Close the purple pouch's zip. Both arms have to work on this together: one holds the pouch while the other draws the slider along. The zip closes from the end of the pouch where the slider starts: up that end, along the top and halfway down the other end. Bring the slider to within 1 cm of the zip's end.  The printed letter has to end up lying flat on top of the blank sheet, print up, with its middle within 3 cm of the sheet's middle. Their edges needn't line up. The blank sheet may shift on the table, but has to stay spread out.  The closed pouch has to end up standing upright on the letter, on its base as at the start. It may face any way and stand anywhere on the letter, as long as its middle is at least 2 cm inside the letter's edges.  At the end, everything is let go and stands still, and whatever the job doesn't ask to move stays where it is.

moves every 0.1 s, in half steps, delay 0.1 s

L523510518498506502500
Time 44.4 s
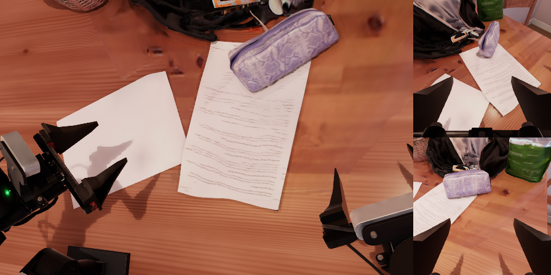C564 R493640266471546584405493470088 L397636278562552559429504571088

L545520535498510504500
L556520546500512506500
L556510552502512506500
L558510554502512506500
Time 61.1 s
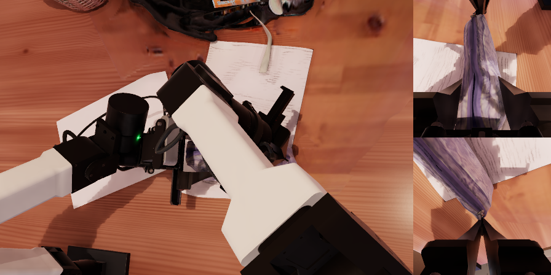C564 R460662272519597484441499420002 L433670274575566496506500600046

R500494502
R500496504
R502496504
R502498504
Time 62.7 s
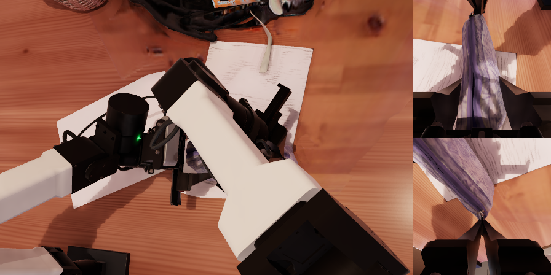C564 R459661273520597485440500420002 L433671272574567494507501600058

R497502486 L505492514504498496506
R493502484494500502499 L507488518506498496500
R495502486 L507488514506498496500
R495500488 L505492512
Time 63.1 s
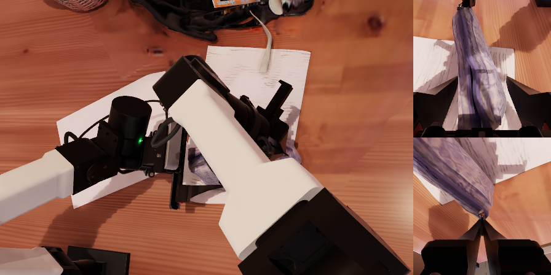C564 R460661274521597485441500420002 L433671271574567493508502600074

R499500492 L489496511501498486500
R500500496 L475502510498498476500
L466508506498500468500
L466508506499502466500
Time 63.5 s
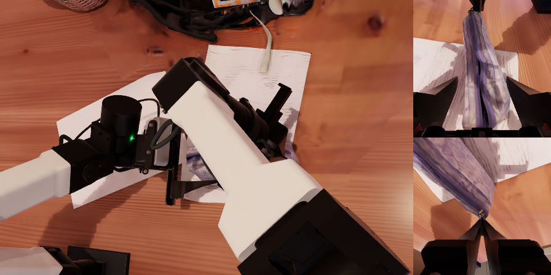C564 R459661272520597484440499420002 L430671273580559494506501600074

L480502505500502478500
L486504501501502480500
L486510499500500478500
L482514499500500476500
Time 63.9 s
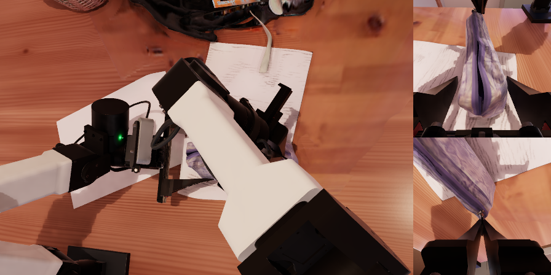C564 R459661272520597484440499420002 L426673274589546494507501600074

L490504501501500484500
L492504499501500488500
L492508499499500486500
L488512497497500484500
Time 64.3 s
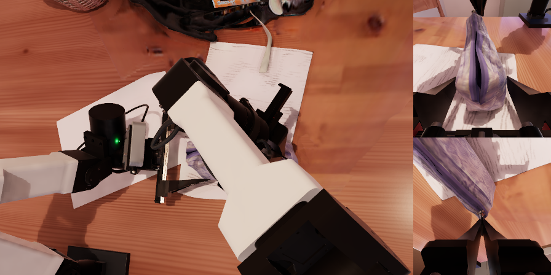C564 R459661272520597484440499420002 L424674274593536494507499600074

L488508499497500484500
L488506497497500486500
L492504497499500492500
L496502496
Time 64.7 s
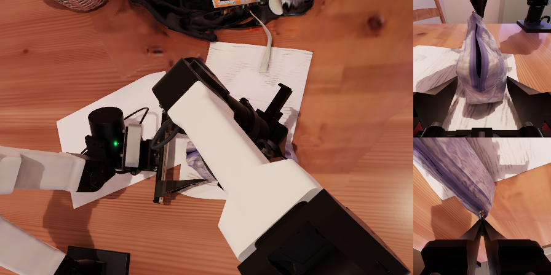C564 R459661272520597484440499420002 L422676274596527493507500600074

L498502498498500498460
L498504496496498500460
L498504498498498500460
L498504498498498502460
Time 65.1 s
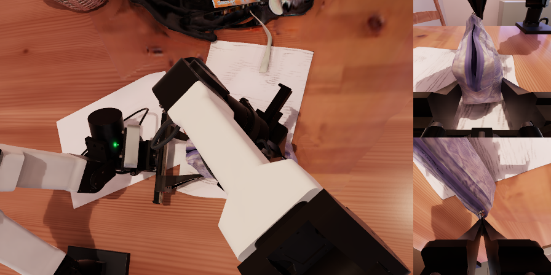C564 R459661272520597484440499420002 L422676274596526493507500600053

L498502500498500502460
L498502500498500502460
hold
hold
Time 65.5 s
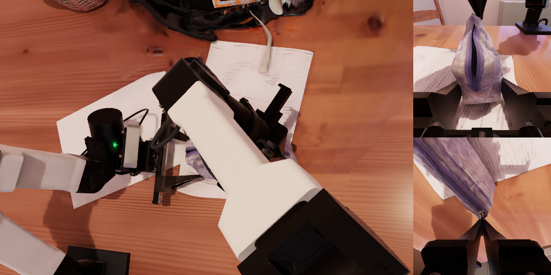C564 R459661272519597484440498420002 L422675274596526493507501600053

hold
hold
R494496494500502498499
R487492489498504496499
R477490490498508496499
